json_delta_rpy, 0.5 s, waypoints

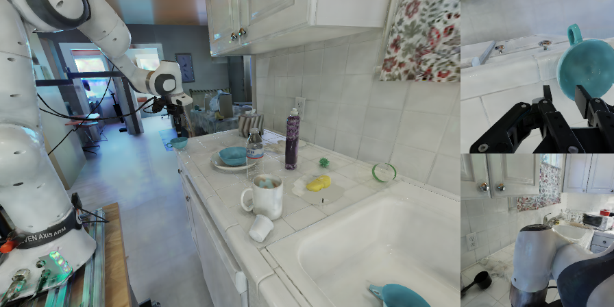R 480 377 103, 3 19 -98, 27 94 19, 33. Camera 217 -602 377, 46 80 -38, 85 -52 -7

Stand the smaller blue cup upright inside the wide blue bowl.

{"arm": {"position": {"x": -9.6, "y": 2.6, "z": 1.4}, "rotation": {"roll": 2.2, "pitch": -1.8, "yaw": -1.8}, "grip": 0.36}}
